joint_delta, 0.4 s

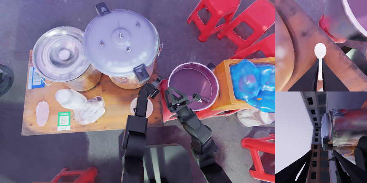R joints -34 -1 18 -118 -115 -57 -10, 511 -12 388, 89 46 4, 0 8 -100, 58. L joints 54 7 -15 25 1 -33 -62, 605 27 13, 17 -17 -97, -72 -69 0, 8. Camera 358 131 1068, 23 -1 -97, -8 -100 -1

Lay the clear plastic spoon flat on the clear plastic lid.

L476518523624532508371492
